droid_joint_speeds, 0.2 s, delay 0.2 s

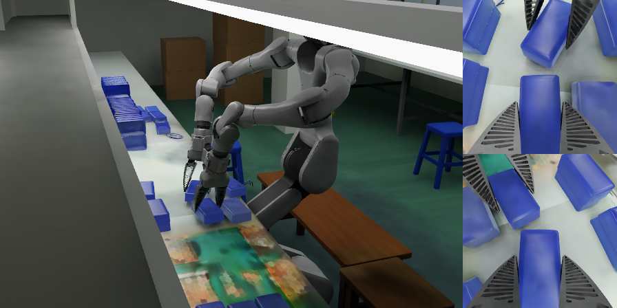R joints -30 -52 -70 -119 61 -70 3, 466 -56 44, 21 32 -92, 90 -43 6, 84. L joints 11 54 94 -116 -34 53 -34, 473 99 42, 12 -28 -95, -99 -9 -10, 81. Camera 941 1699 854, -31 -89 -34, -94 33 0

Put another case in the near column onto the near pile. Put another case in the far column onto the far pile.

[0.79, -0.03, -0.61, 0.34, -0.47, 0.44, 1.02, 0.39, -0.17, -0.13, -0.14, 0.35, 0.34, -0.21, -0.62, 0.38]
